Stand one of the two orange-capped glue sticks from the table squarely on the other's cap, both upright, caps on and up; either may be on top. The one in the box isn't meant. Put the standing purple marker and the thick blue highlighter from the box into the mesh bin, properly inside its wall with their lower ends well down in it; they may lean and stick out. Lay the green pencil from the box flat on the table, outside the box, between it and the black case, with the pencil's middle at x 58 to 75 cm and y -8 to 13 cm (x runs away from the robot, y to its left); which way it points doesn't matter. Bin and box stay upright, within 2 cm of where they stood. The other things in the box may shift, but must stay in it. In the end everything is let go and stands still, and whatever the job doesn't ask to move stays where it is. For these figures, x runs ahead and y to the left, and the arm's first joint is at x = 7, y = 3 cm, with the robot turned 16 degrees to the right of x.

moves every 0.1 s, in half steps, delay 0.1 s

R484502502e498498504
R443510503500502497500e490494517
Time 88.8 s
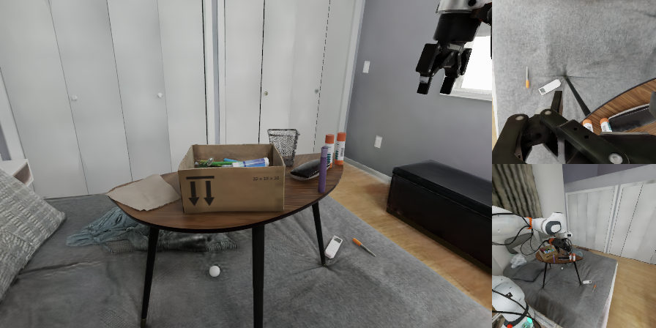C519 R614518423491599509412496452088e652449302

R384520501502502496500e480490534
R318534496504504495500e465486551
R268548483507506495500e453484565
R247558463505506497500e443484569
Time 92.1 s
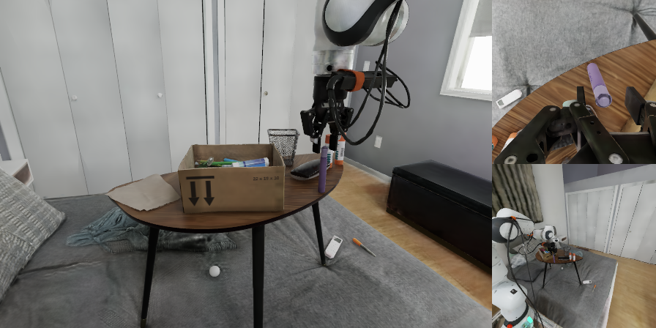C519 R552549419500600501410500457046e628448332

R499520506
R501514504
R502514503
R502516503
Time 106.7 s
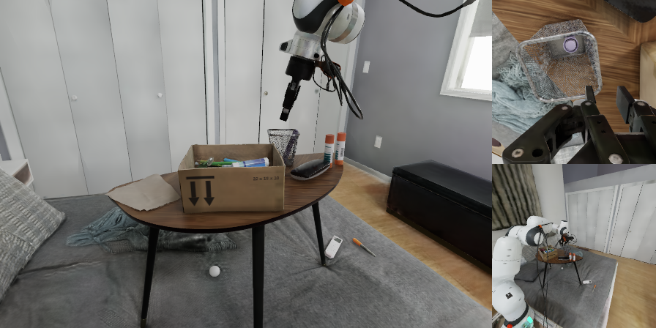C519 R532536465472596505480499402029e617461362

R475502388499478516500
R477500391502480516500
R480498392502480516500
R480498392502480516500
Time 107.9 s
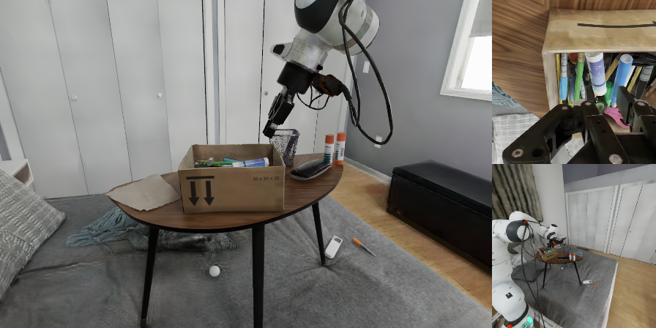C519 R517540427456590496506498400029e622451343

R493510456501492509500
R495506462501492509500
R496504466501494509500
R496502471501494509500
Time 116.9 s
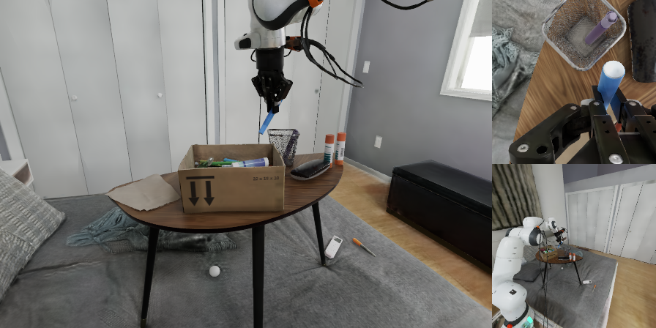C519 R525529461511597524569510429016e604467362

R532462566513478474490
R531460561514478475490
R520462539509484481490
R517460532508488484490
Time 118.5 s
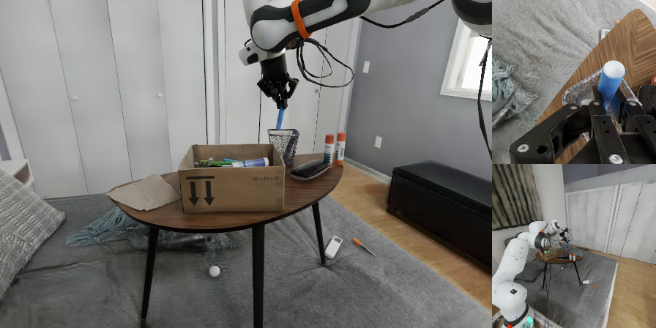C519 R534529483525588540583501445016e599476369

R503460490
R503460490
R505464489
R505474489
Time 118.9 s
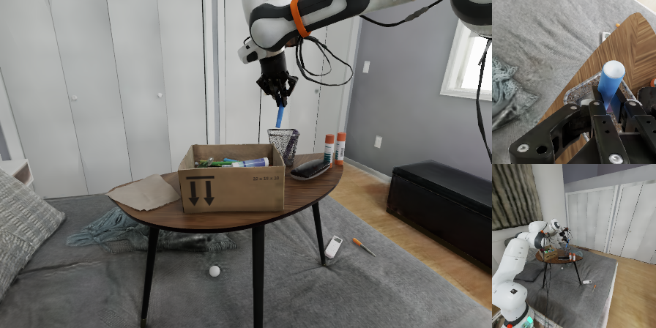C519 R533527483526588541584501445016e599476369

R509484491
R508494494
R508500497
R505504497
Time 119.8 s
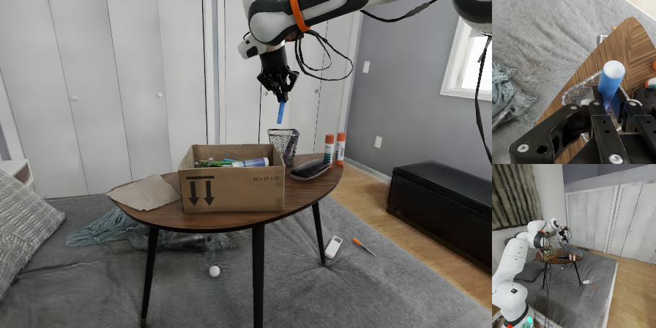C519 R534524482527587541584500445016e598475368

hold
hold
hold
hold
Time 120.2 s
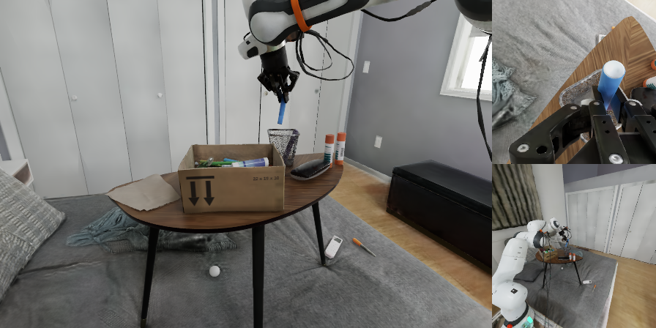C519 R534524481527587541584499445016e599474367

R497502502
R496502505
R496502505
R495532503
R495562503
R496574501
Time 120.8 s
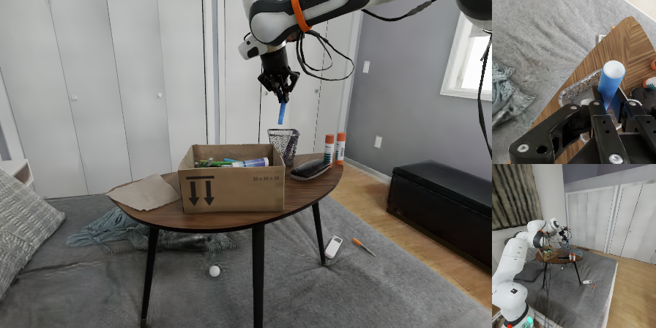C519 R534525481527587541584499446016e599474367

R498588501
R498586501
R500580503
R500554503
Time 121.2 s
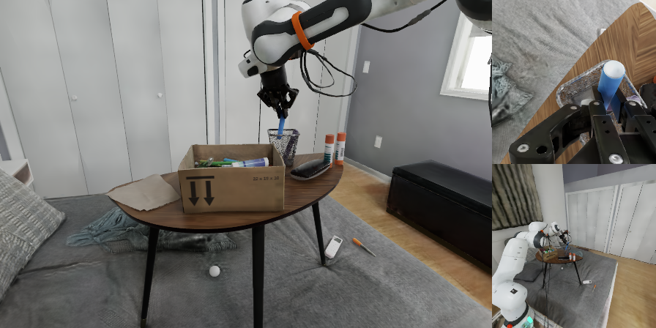C519 R534538481527588540584499446016e600474368

R499546506
R497538507
R497538510
R497536510
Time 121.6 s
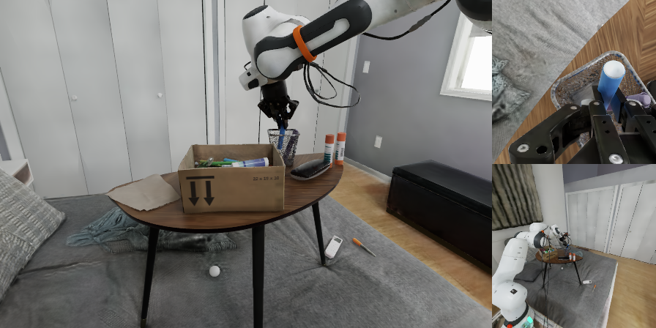C519 R534545480527588540584499446016e600474368

R497532510
R496528512
R495520513
R495518513
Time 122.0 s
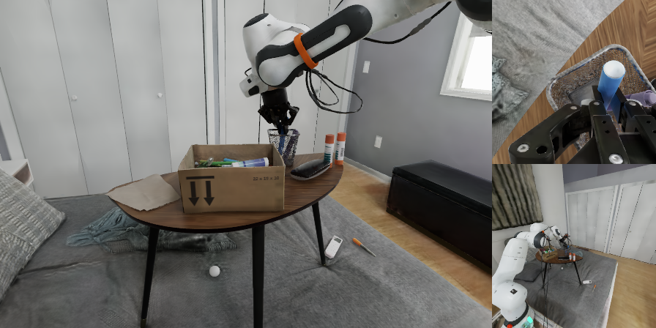C519 R535549480527588540584499446016e600474368

R493520515
R493524515
R493522515
R494516516503500500514
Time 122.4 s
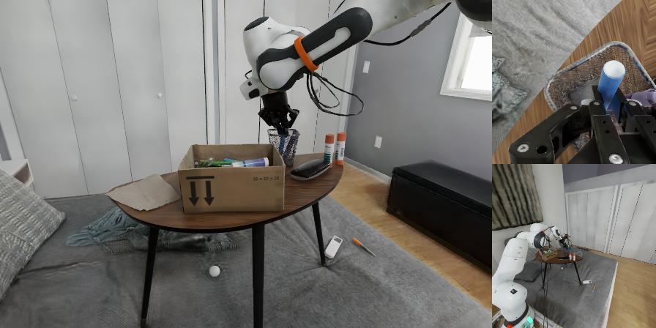C519 R535551480527588540584499446016e600474368

R494512516503500500514
R494508516503502500514
R493506515503500500505
R492506516
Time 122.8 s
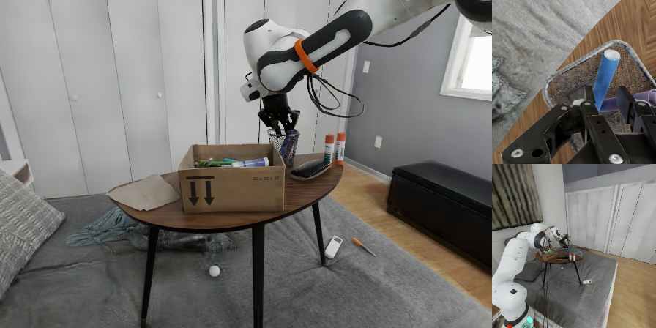C519 R535552480527588539584499446030e600475369

R492506516
R492504513
R494502512
R493498507
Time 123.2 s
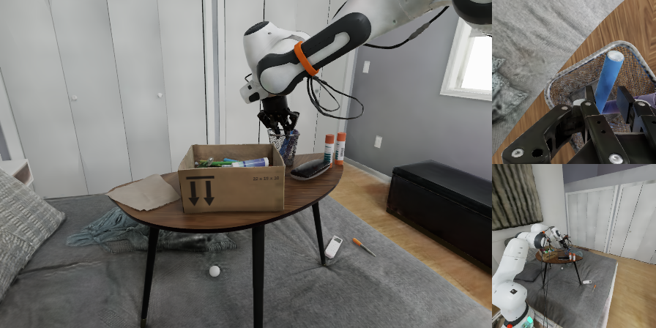C519 R535553481527588540584499446029e600475369

R496496505
R498496501
hold
hold
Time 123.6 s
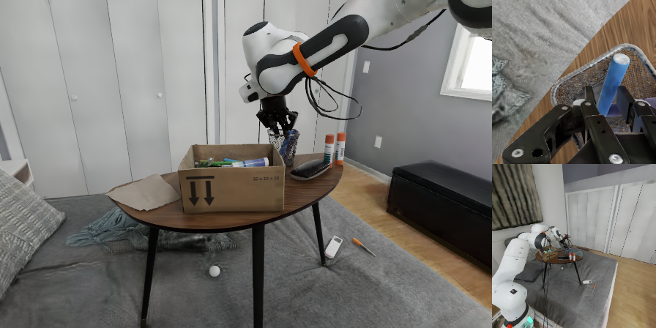C519 R534553482526587541584500446029e599476370

R502500496
R502500496
R502500496
R502500496
R502500496
R502500496
R502500496
R502500496
R502500496
R503500498
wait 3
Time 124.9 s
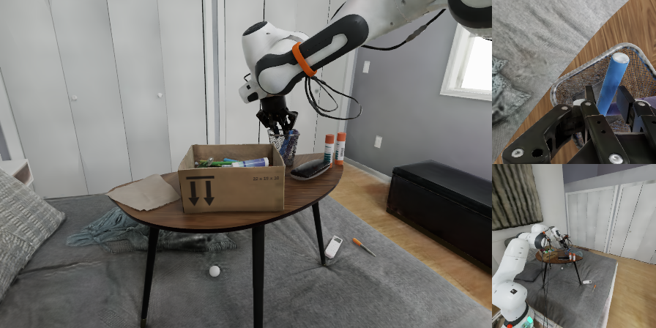C519 R534553482527587541584499446029e599476370

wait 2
R496468491499512508500
R491438484495524518500
R481418469492534527500
R472410456489538532500
R461426437488540535500
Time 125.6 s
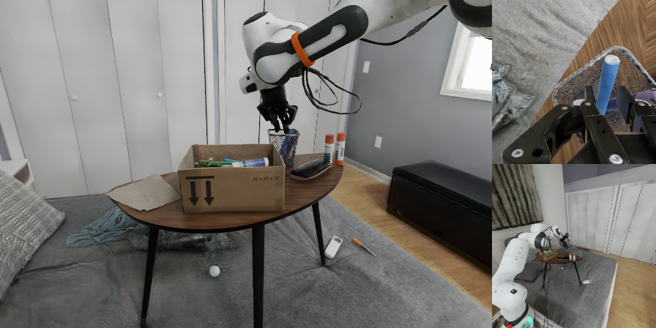C519 R533546481525589537577505437029e599476369

R451448424486540536500
R445472411486538536500
R443488405487538534500
R459496421488528525500
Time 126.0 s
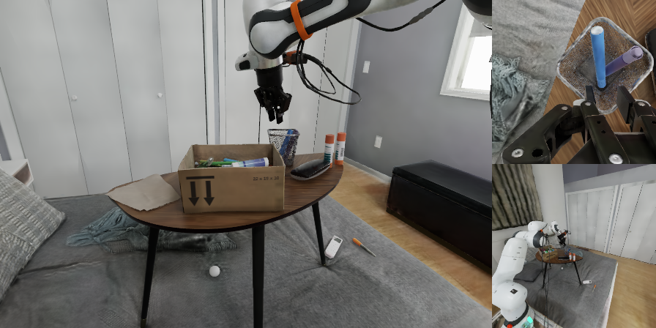C519 R526538472517594530561514422029e600473367

R464498418488528525500
R463498413487530526500
R471496425490524524500
R466494421491526526500
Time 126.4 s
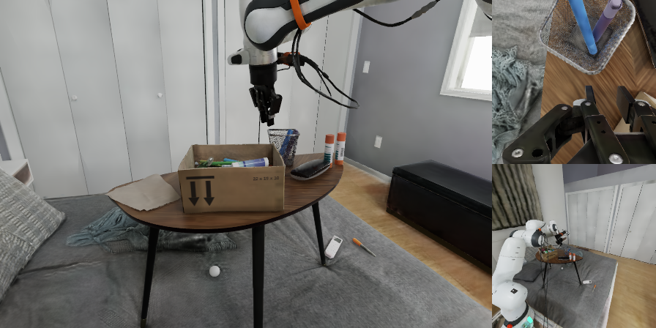C519 R520538462510597523547516413029e600470364

R460494416492528530500
R467496428494524526500
R465498422492526527500
R461500417492530530500
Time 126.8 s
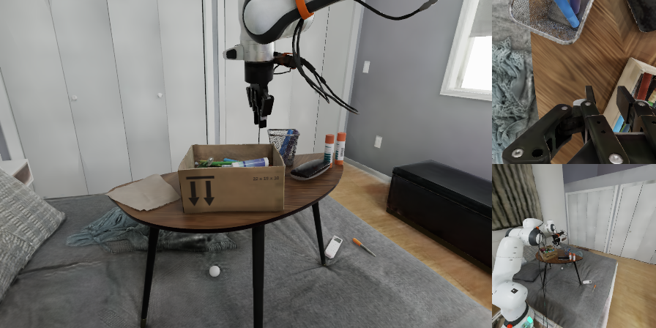C519 R514538452503598519533517407029e602467360

R469500431494524526500
R471506430494524526500
R473510434494524526500
R473514434494526526500
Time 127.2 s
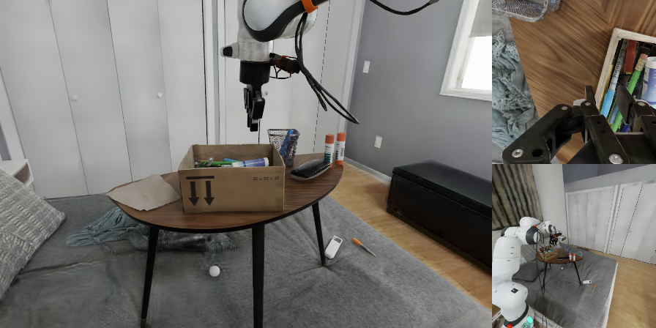C519 R508539444495599516519517403029e604464357

R484510450497518520500
R489510456495514518489
R490508461497514517489
R490508465497512517492
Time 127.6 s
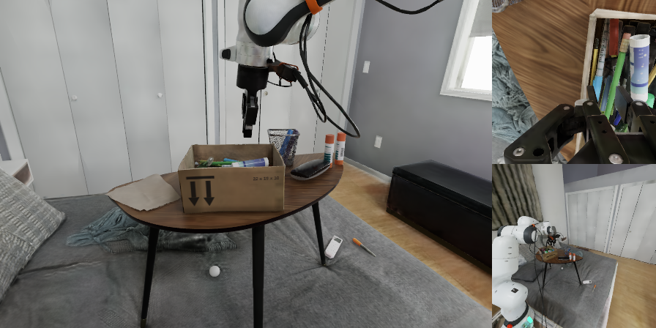C519 R505542437490598515508516402022e605461354

R491508467497512517500
R491506467496510515500
R493504469498508514500
R492504471498508514500
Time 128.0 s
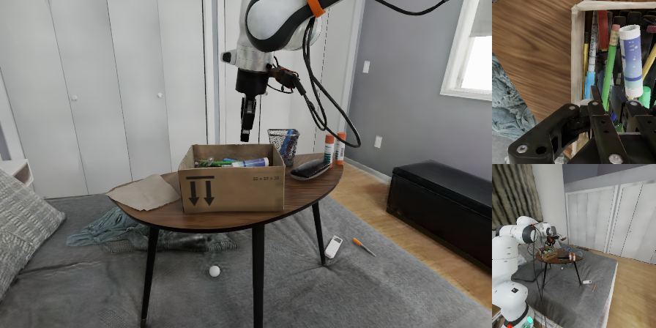C519 R503544434487598514502515401018e606460353

R492502471498508514500
R494500475499506513500
R496498481500504510500
R498494484500502510500
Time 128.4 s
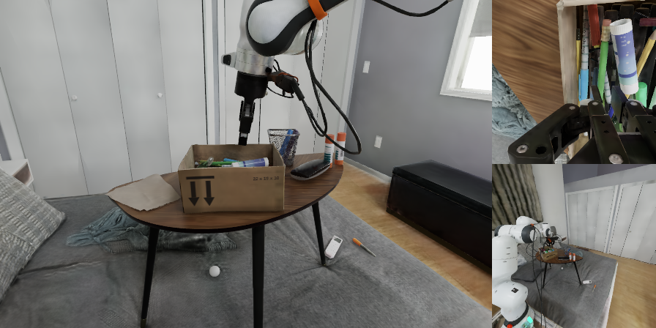C519 R502546432485598514498514401018e606460352

R500492486499502508500
R501490487499502508500
R499490488500502507500
R503492490500500507500
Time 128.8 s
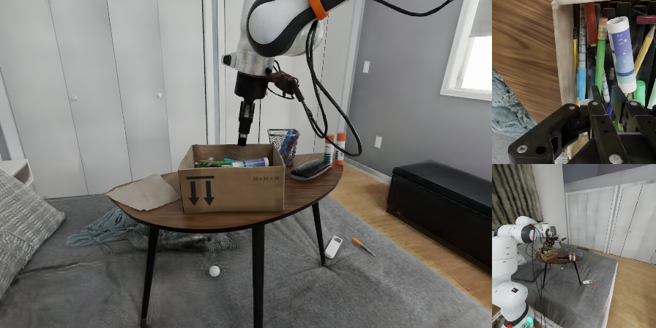C519 R501545432483598514497514401018e607459352

R503494493
R504498495
hold
hold
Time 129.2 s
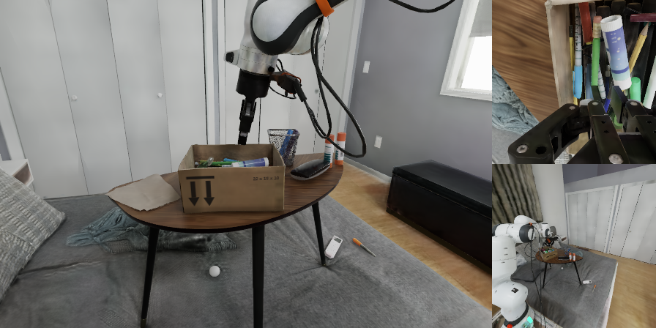C519 R502544430481597514496514401018e608458350

R498502504
R498502504
R495502503
R495502503
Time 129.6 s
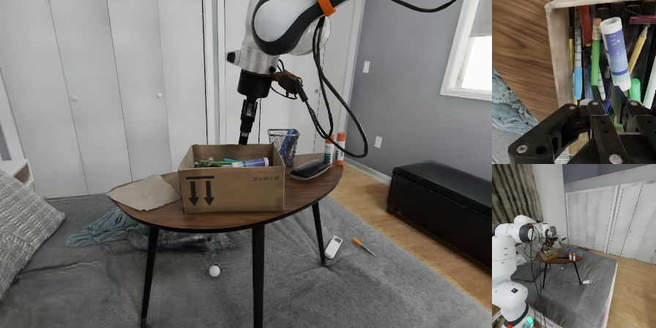C519 R502544430481597514496514401018e609458350

R495502503
R495502503
R495502503
R490526507502500499500
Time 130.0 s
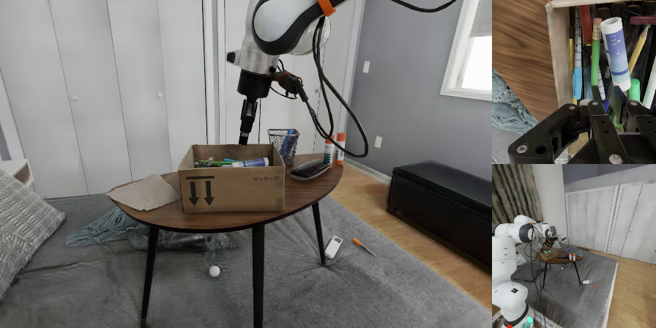C519 R502544430481597514497514401018e608458350

R485546510504502499500
R482562513
R484566512506502498500
R485556510508502497500
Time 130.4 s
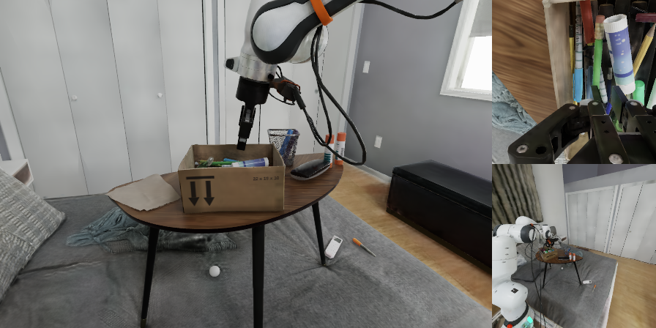C519 R501549431479597514497514401018e607459352

R490544510508502494500
R492532510507502495500
R494526509507504495500
R495522511507504495500
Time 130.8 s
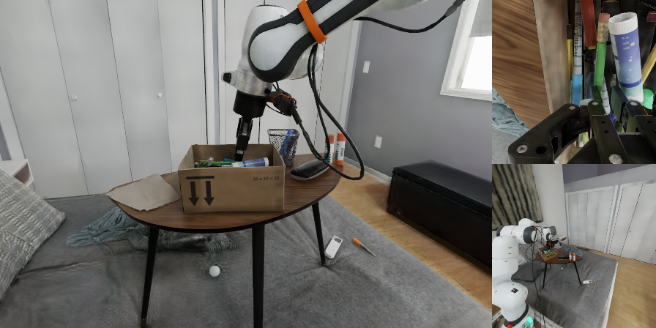C519 R499556431479597514498514401018e605461354

R498518511507504495500
R497522510507504495500
R497526510507506495500
R499526508505506494500
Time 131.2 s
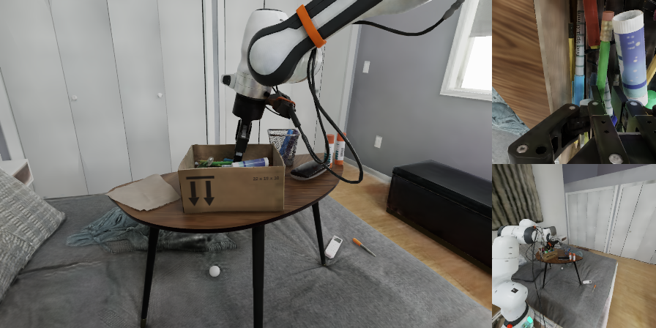C519 R498557432479597515498515401018e604462354

R500522507505504494500
R501518504505504494500
R500514503505504494500
R501512502504504495500
